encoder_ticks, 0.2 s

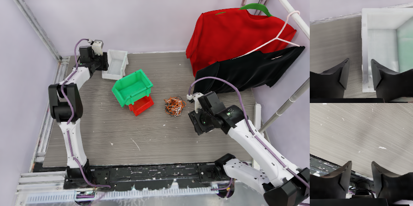R joints 26 58 51 -59 0 0, 178 -216 130, 37 18 -91, 44 -90 0, 44. L joints -1 134 104 -5 10 6, 622 268 64, 80 -19 -57, -22 -98 2, 45. Camera -108 -10 902, 48 -1 -88, -5 -100 -1
2343,2710,2627,1380,2051,2048,44,2034,3575,3231,1990,2160,2118,45

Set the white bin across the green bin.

2343,2710,2627,1380,2051,2048,45,2025,3595,3246,2018,2148,2108,40
